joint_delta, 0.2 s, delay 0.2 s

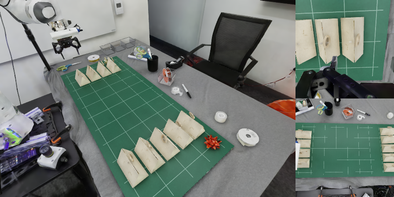R joints 10 1 27 -140 -1 141 -50, 383 291 201, 0 -1 -100, -100 6 0, 88. Camera 270 -725 627, 40 62 -68, 81 -59 -5

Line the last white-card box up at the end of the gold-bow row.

done
